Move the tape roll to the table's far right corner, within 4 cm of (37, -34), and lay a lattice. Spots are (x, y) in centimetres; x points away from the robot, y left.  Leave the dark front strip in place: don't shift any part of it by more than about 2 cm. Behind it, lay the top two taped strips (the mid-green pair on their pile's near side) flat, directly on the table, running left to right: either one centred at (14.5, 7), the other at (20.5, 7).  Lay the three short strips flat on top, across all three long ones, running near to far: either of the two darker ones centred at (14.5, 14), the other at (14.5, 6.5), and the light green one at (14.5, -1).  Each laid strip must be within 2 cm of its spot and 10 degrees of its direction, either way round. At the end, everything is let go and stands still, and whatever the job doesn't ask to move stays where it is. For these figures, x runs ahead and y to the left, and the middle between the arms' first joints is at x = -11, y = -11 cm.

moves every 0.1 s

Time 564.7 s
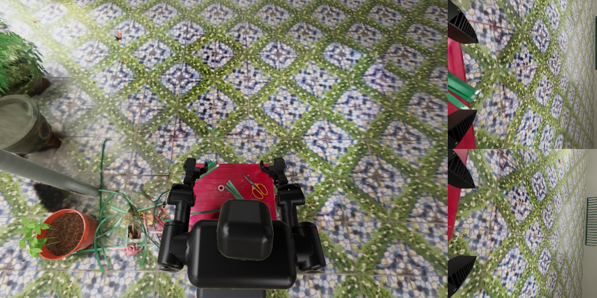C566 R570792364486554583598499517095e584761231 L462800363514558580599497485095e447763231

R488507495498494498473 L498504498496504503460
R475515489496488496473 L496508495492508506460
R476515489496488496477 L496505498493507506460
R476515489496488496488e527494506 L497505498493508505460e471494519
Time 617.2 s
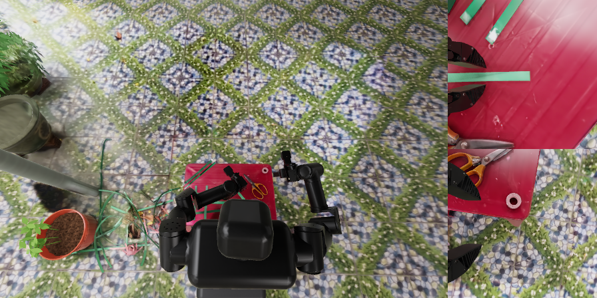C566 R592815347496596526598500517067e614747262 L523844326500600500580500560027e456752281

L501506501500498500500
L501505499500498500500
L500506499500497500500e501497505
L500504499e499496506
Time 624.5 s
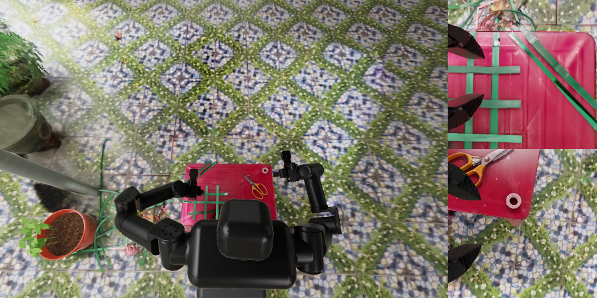C566 R592815347496596526598500517067e614747262 L456832316500600510600500500056e398721271

L462478507504500500500
L460467509505499500500
L465457509505499500500
L472451508505500500500
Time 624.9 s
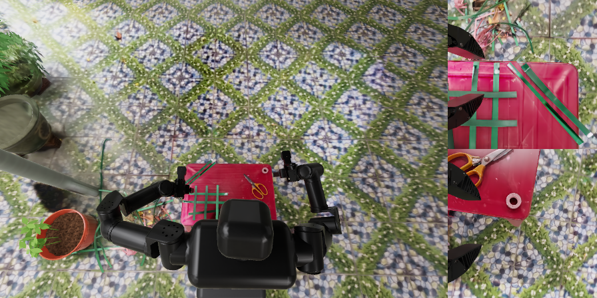C566 R592815347496596526598500517067e614747262 L441819318500599515600500500056e390711264

L486468507504500500500
L496488505
L502498501
hold
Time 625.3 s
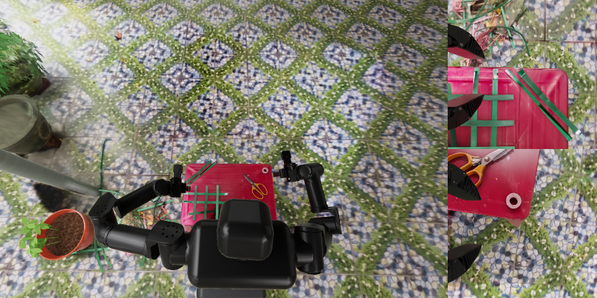C566 R592815347496596526598500517067e614747262 L439813319500599517600500500056e388706261

hold
hold
hold
hold
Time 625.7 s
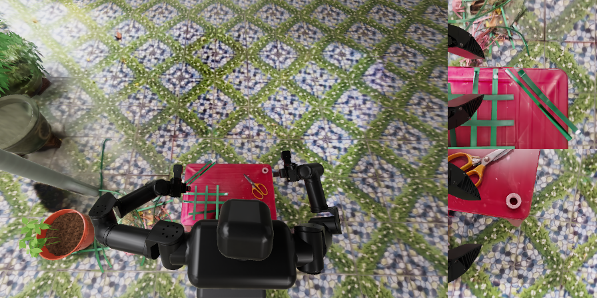C566 R592815347496596526598500517067e614747262 L439813319500598517600500500056e388706261

hold
hold
hold
hold
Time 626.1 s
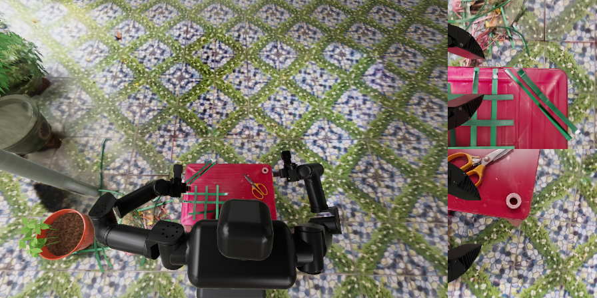C566 R592815347496596526598500517067e614747262 L439813319500598517600500500056e388706261

hold
hold
hold
hold
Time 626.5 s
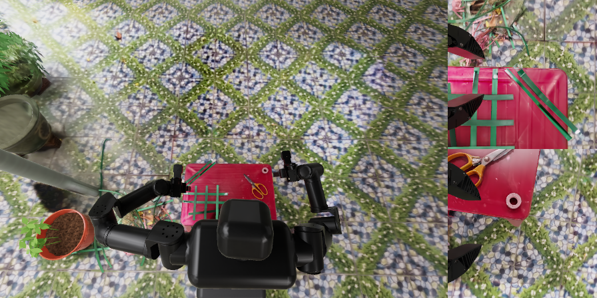C566 R592815347496596526598500517067e614747262 L439813319500598517600500500056e388706261

done
